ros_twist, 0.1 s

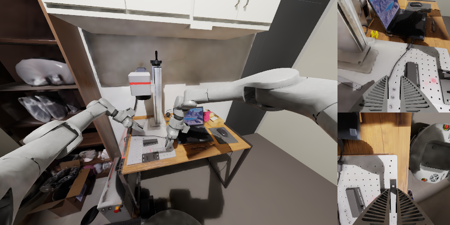R 509 40 118, -6 29 -96, -98 -20 0, 13. L 677 255 131, 25 -58 -77, -92 -39 0, 27. Base. Camera 43 24 657, 87 1 -50, 1 -100 0

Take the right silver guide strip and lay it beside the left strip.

right_twist: {linear: {x: 0.006, y: -0.013, z: -0.011}, angular: {x: -0.06, y: 0.00, z: 0.27}}
right_gripper: {position: 0.007}
left_twist: {linear: {x: 0.000, y: 0.000, z: 0.000}, angular: {x: 0.00, y: 0.00, z: 0.00}}
left_gripper: {position: 0.028}
cmd_vel: {linear: {x: 0.000, y: 0.000}, angular: {z: 0.00}}
